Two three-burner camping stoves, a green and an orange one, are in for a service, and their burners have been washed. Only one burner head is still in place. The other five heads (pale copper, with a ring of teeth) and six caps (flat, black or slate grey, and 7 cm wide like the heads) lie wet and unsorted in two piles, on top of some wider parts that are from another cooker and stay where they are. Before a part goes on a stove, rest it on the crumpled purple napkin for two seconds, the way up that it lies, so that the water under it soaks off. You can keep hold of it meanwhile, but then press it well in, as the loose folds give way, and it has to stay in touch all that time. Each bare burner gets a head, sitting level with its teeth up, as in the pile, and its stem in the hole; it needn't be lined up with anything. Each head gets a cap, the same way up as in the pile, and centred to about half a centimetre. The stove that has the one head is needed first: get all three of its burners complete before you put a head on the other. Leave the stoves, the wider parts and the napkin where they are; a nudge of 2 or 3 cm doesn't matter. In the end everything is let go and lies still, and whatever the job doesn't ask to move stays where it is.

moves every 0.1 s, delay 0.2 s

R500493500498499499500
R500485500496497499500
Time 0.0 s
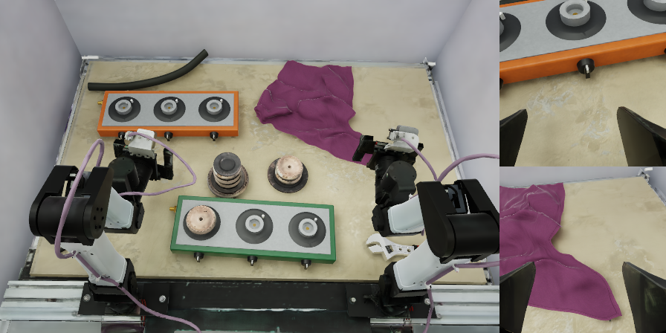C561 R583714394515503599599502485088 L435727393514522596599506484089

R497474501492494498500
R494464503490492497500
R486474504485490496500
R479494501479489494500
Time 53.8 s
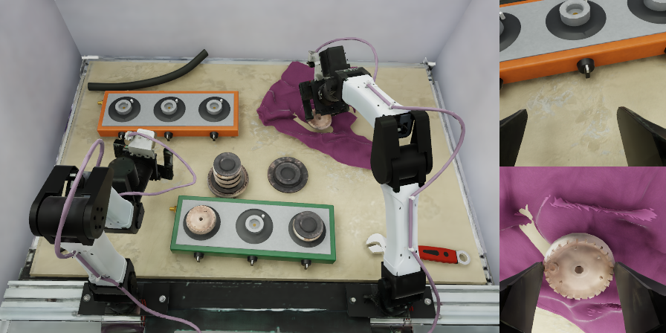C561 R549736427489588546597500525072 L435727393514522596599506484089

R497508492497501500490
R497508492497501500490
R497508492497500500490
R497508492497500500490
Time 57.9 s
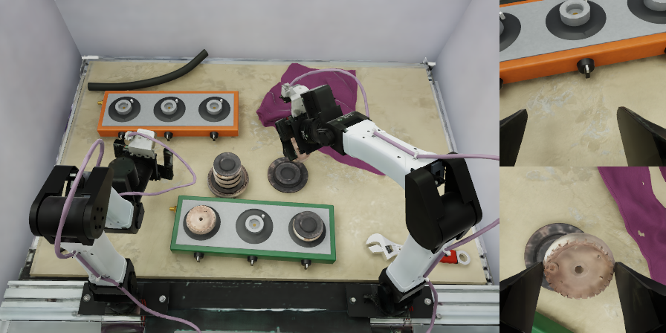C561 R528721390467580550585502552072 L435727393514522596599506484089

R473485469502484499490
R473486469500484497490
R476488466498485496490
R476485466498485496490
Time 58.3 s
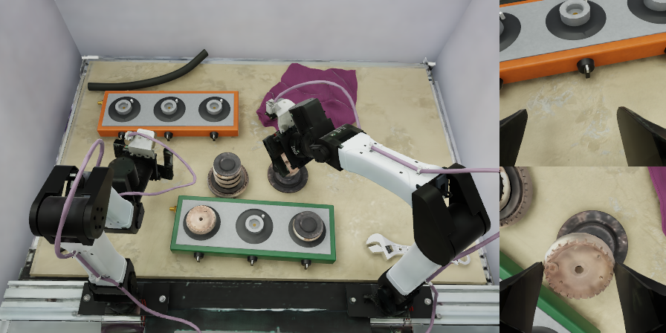C561 R520720379461580545577502564072 L435727393514522596599506484089

R476483467499486497490
R476483467500486498490
R476484467500487498490
R477485467501488498490
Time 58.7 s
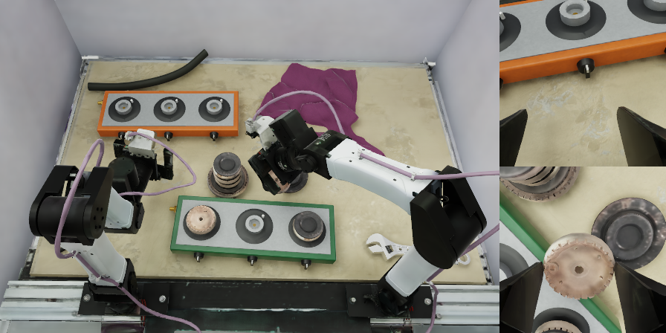C561 R512721367460585534567502575072 L435727393514522596599506484089

R476483468502489499490
R474483472503490501490
R475483477504493503490
R479482486505496504490
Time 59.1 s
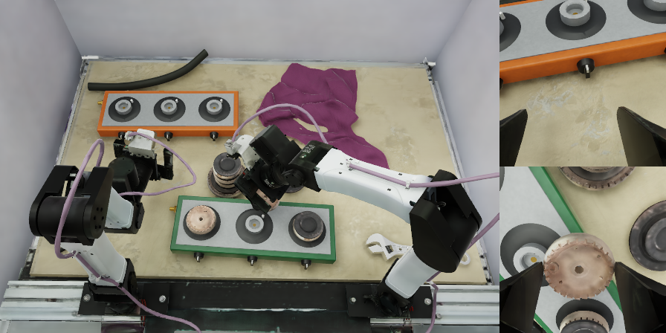C561 R505720355459588525555502584072 L435727393514522596599506484089

R485488490504498503490
R490491493503500503490
R492494494502501502490
R494495495502501502490
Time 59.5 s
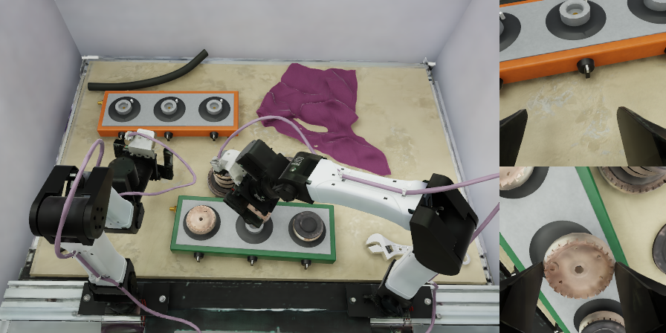C561 R500720347458588522548501588072 L435727393514522596599506484089

R496497496
R499500497502501500490
R501502498
R502504498501502499490
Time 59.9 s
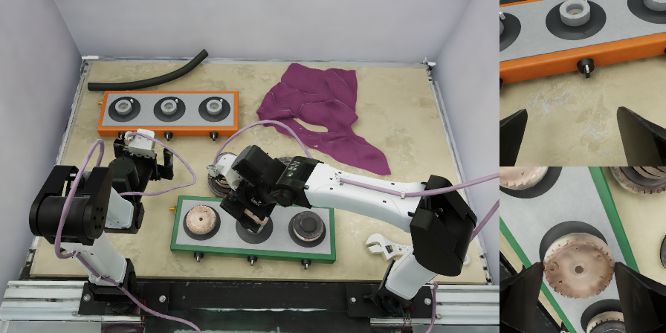C561 R498720345457588521547501588072 L435727393514522596599506484089

R503506497
R502505498
R502504499
hold
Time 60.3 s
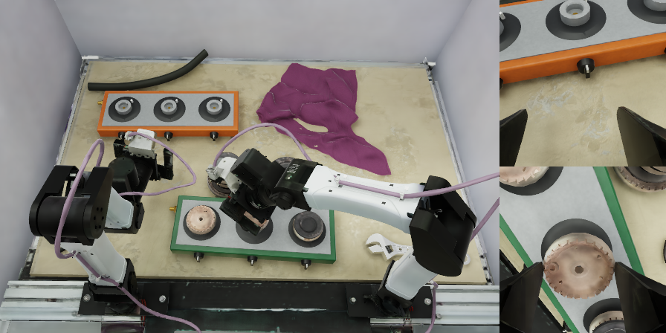C561 R499721343459589521548501588072 L435727393514522596599506484089

R499498503
R498498503
R498498503
R498498503
R499497502
